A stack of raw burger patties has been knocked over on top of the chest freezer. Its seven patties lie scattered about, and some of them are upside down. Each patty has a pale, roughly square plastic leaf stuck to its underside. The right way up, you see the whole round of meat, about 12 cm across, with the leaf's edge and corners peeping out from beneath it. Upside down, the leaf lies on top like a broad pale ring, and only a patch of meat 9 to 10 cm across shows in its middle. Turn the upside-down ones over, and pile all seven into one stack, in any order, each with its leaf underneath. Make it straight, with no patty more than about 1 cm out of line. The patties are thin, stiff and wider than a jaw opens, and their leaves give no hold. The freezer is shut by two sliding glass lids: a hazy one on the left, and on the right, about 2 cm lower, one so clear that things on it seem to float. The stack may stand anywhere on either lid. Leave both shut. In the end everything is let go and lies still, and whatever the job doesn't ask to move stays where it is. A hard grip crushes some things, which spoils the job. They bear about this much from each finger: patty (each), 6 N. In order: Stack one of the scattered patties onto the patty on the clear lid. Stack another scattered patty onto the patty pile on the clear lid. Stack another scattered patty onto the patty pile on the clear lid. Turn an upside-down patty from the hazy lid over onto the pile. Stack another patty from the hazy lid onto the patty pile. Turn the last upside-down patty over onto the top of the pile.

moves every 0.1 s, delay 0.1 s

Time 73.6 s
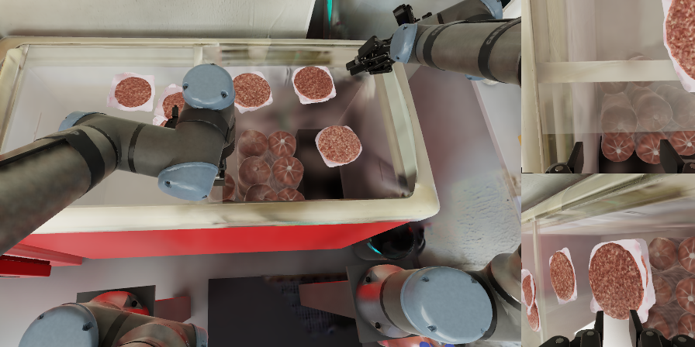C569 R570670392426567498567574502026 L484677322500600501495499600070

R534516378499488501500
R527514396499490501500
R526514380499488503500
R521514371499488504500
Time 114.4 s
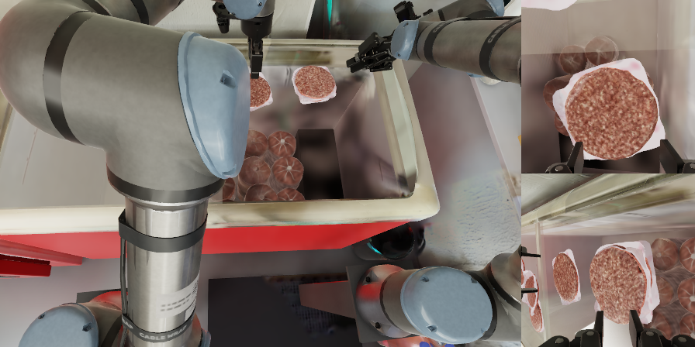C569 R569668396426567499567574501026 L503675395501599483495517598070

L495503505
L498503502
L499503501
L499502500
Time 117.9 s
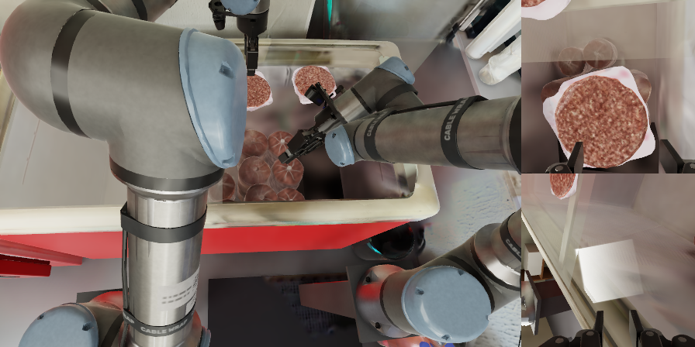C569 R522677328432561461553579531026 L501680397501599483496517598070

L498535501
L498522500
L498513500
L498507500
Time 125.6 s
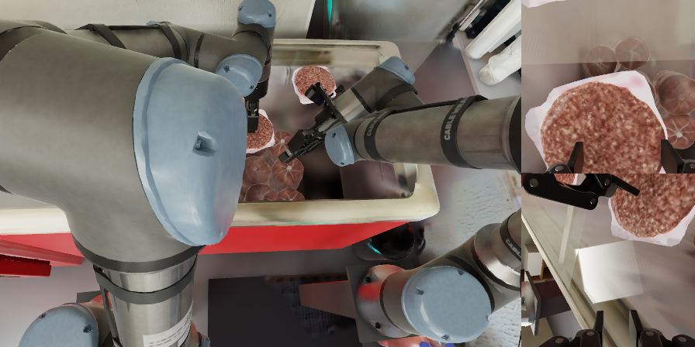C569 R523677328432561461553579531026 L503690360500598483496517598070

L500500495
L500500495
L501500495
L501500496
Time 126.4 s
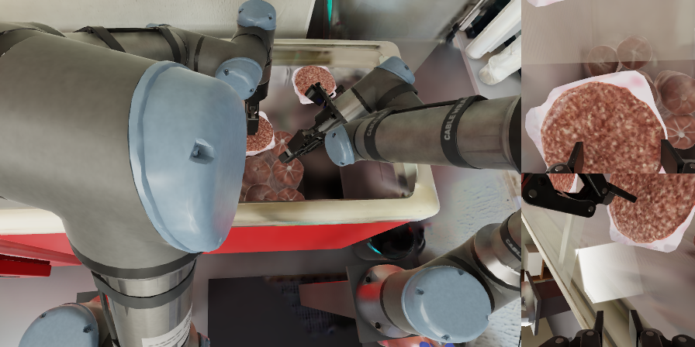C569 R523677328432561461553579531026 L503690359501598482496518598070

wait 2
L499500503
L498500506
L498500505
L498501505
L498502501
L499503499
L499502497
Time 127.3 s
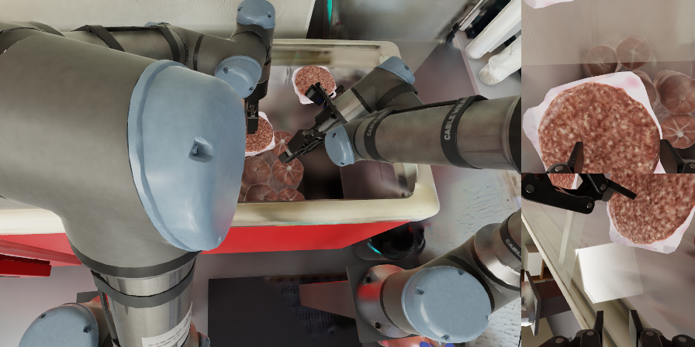C569 R523677328432561461553579531026 L502690359501598482496518598070

L499502496
L500502495
L500501495
L500500494
L501500493
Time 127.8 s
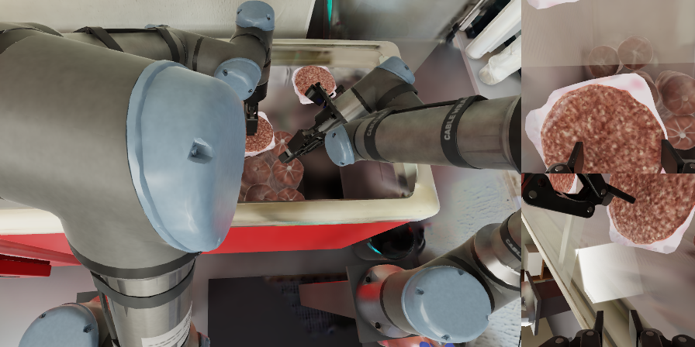C569 R523677328432561461553579531026 L502690358501598482496518598070

L501500491
L501500490
L501500488
L501500487
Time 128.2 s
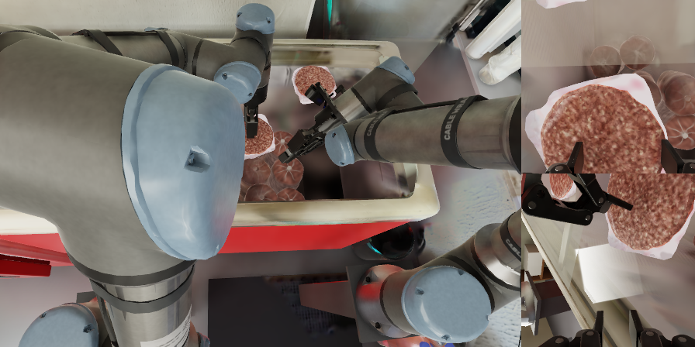C569 R523677328432561461553579531026 L502690356501598482496518598070

L501500486
L501500485
L502500483
L502500482
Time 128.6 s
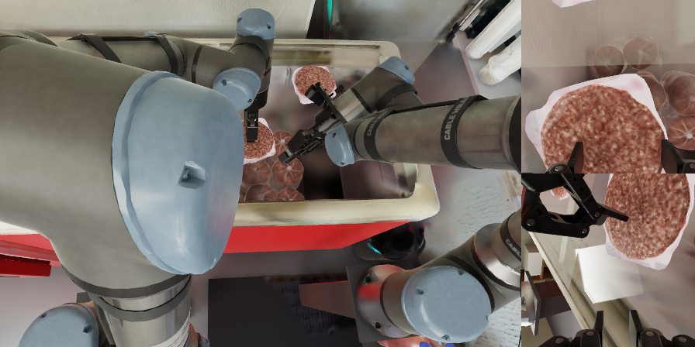C569 R523677328432561461553579531026 L502690352501598482496518598070

L502500482
L502500481
L501500481
L501500480
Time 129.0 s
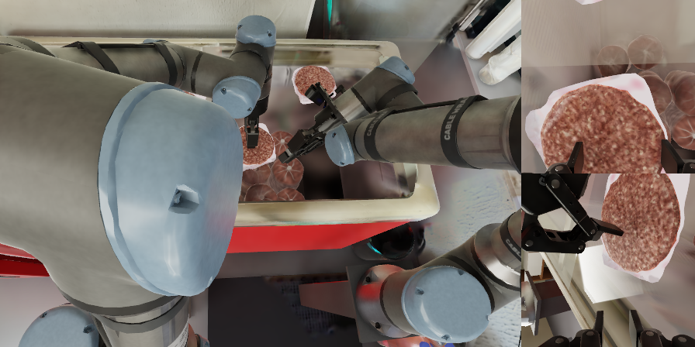C569 R523677328432561461553579531026 L503690348501598482496518598070

L501500481
L501499481
L502499481
L502500481
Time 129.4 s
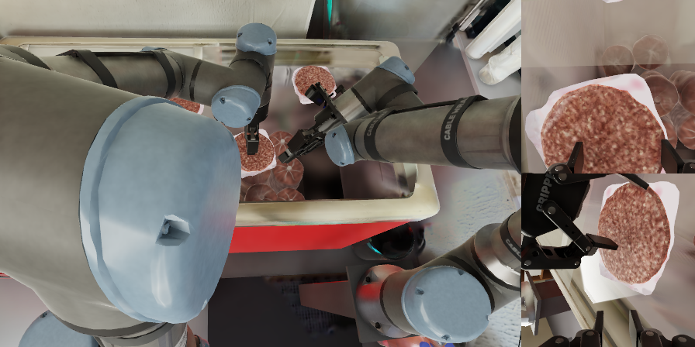C569 R523677328432561461553579531026 L503690343501598482496518598070

L502500481
L502500481
L501500481
L501500480
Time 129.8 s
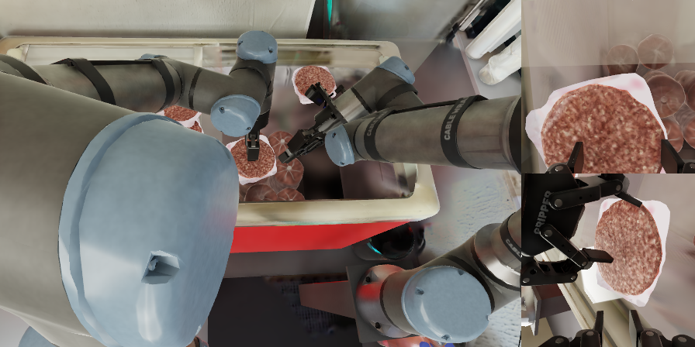C569 R523677328432561461553579531026 L503690339501598482496518598070

L501500480
L501500481
L501500485
L501500486
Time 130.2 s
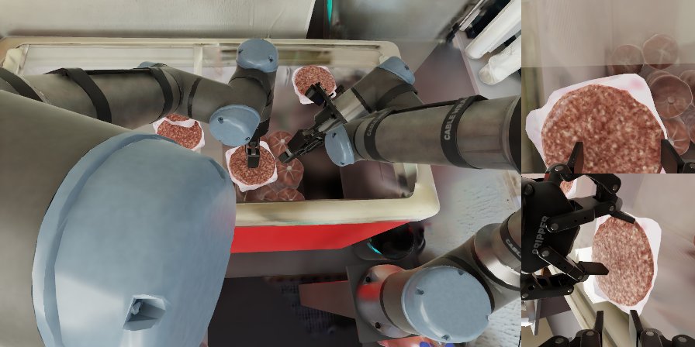C569 R523677328432561461553579531026 L503690334501598482496518598070

L501500487
L501500489
L501500489
L501500489
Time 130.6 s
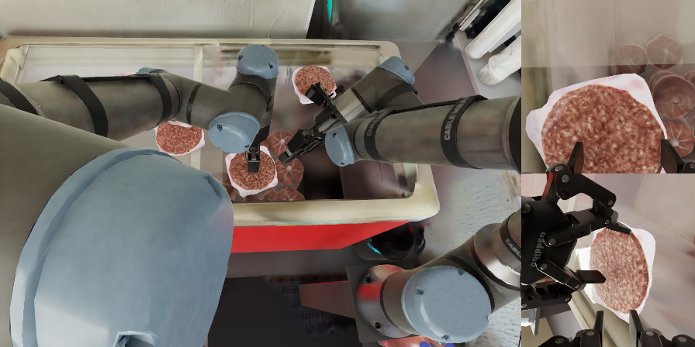C569 R523677328432561461553579531026 L503690331501598482496518598070

L501500490
L501500490
L501500493
L501500493
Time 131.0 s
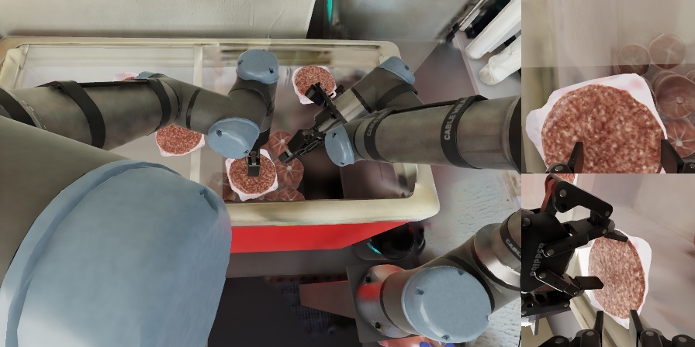C569 R523677328432561461553579531026 L504690328501598482496518598070

L501500494
L501500494
L501500494
L501500494
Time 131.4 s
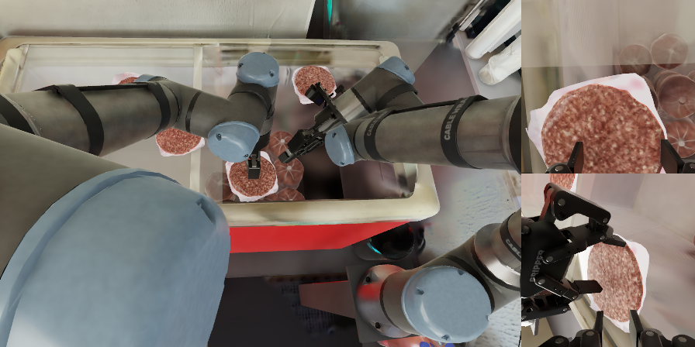C569 R523677328432561461553579531026 L504690327501598482496518598070

L501500495
L501500496
L501500496
L501500496
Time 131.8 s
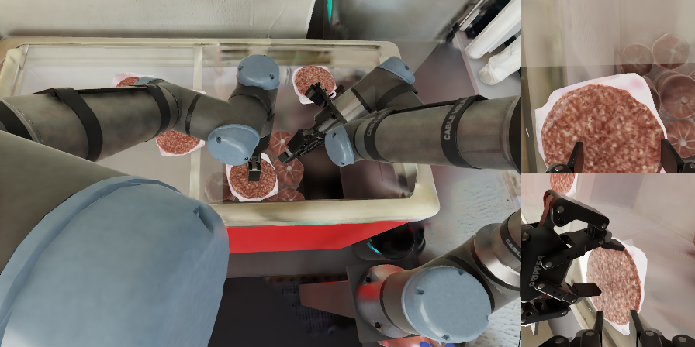C569 R523677328432561461553579531026 L504690326501598482496518598070

L500500496
L500500496
L500500497
L500500497
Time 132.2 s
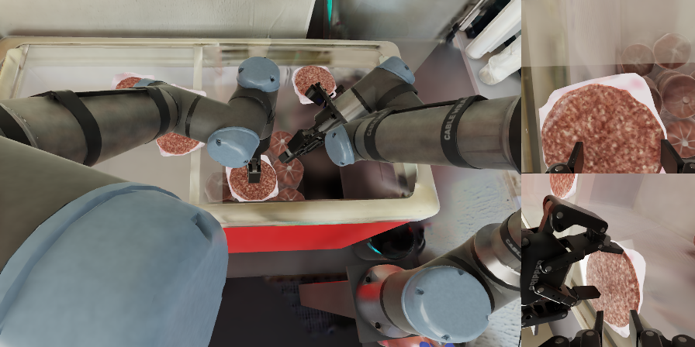C569 R523677328432562461553579531026 L504690325501598482496518598070

L500500497
L501500497
L501500496
L501500497
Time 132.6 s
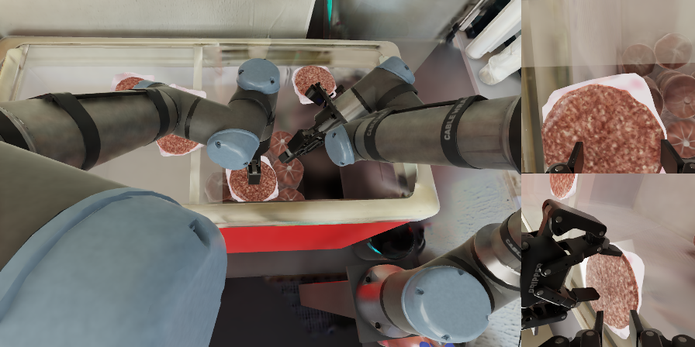C569 R523677328432562461553579531026 L504690324501598482496518598070

hold
hold
hold
hold
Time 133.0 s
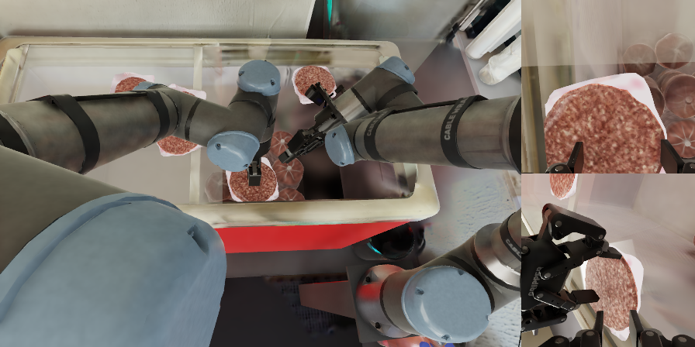C569 R522677328432562461553579531026 L504690323501598482496518598070

hold
R495500497
R490500495 L499500500
R486499493 L499500500
R484499492 L499499499
R487500493
R490504494
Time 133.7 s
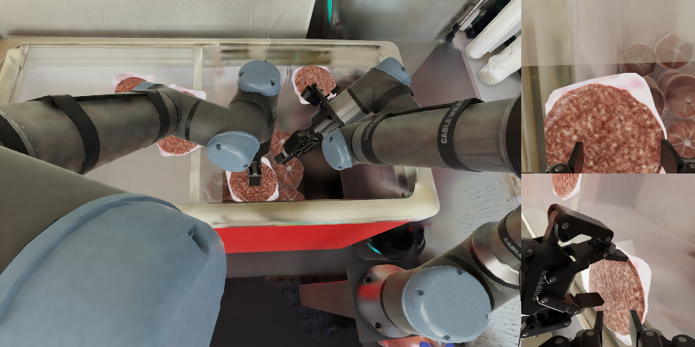C569 R519677327432562461553579531026 L504690323501598482496518598070

R494507496
R496510497
R498511498
R499512498
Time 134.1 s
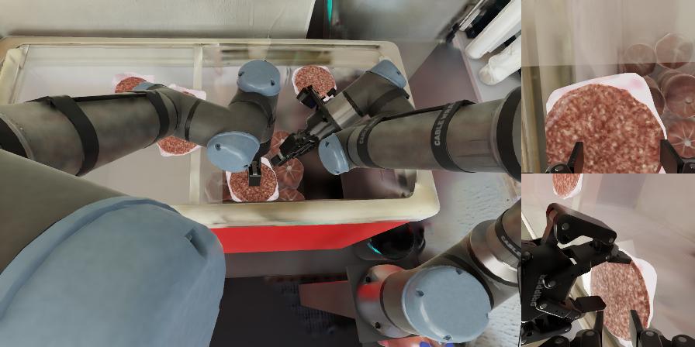C569 R518678326432562461553579531026 L504690323501598482496518598070

R499511498
R499510498
R499509498
R499507499
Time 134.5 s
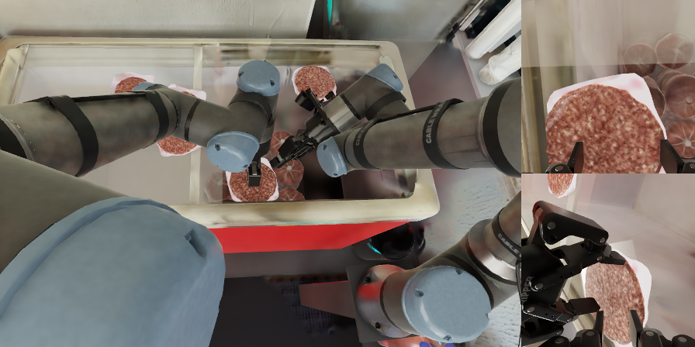C569 R517681326432562461553579531026 L504690323501598482496518598070

R500507499 L500501500
R500507499
R500506499 L501501499
R500506499
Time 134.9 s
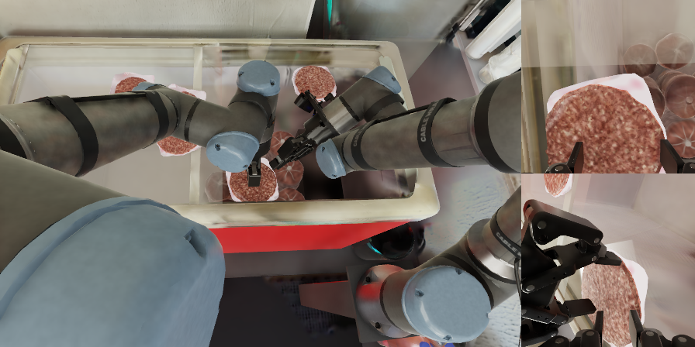C569 R517682326432562461553579531026 L504690323501598482496518598070

R500506499
R500505499
R500505499 L501501499
R500505499 L501501498
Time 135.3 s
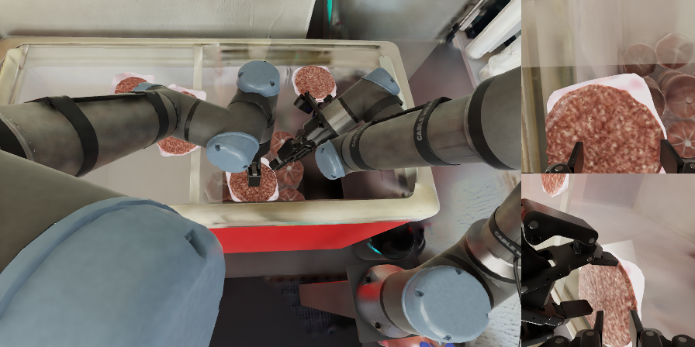C569 R517683326432562461553579531026 L504690323501598482496518598070

R500505499 L500501498
R500505499 L500501498
R500505499
R500505499
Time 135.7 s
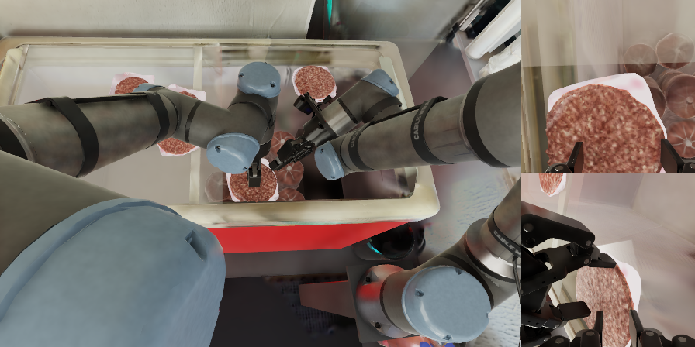C569 R517685326432562461553579531026 L504690322501598482496518598070

R500505499 L500500499
R500505499
R500504499
R500503499
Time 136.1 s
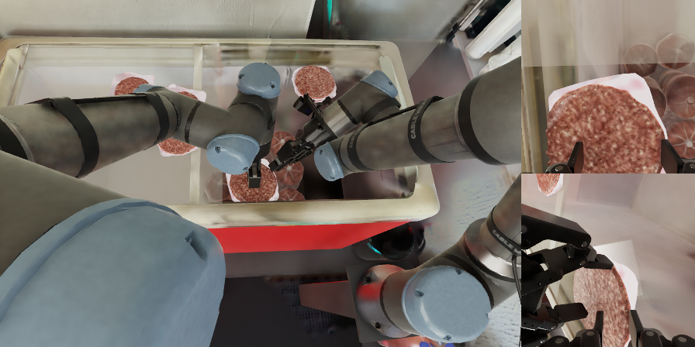C569 R517686325432562461553579531026 L504690322501598482496518598070

R500502499
hold
L500500500
hold
hold
hold
hold
hold
L500500499
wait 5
L500500499
L500500498
hold
hold
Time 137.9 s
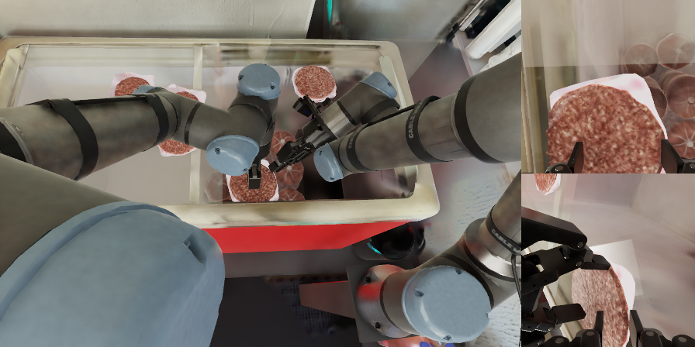C569 R517686325432561461553579531026 L504690321501598483496517598071

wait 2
L500499499
L500498499
L500496499
L500495499
L500494499
L500494499
L500494499
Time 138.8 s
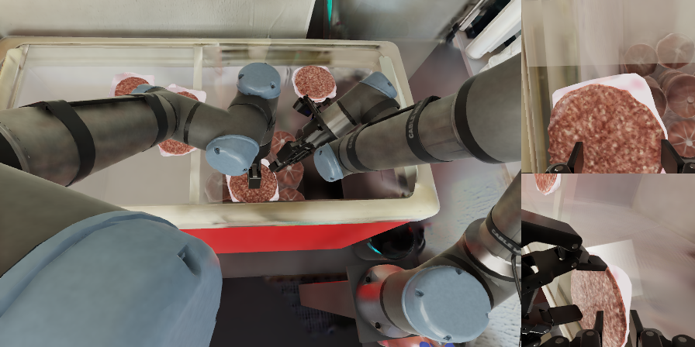C569 R517686325432562461553579531026 L504689321501598483496517598071

L500494499
L500494499
L500493498
L500493498
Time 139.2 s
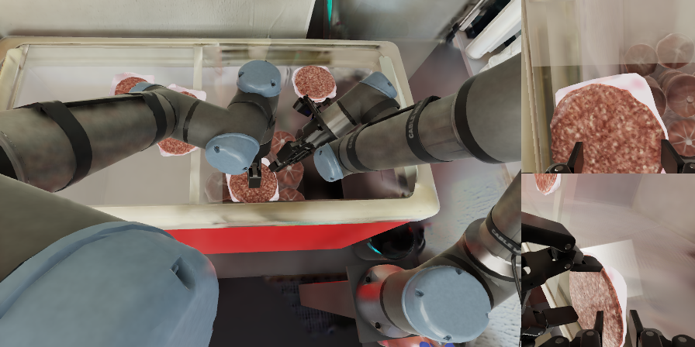C569 R517686325432562461553579531026 L504687321501598483496517598071

L500493498
L500493498
L500494498
L500495498
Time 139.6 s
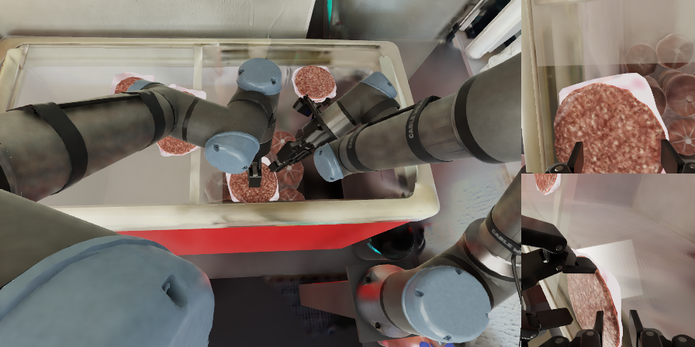C569 R517686325432562461553579531026 L504686321501598483496517598071

L500497499
L500498499
hold
hold
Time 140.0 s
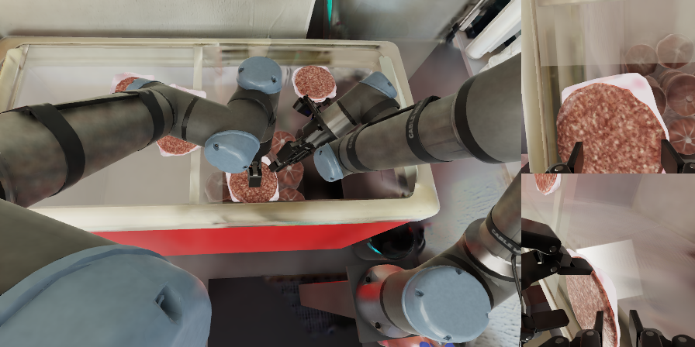C569 R517686325432562461553579531026 L504685321501598483496517598071

R496500496
R492501492
R487501488
R484501486
R487501489
R488499491 L500500504
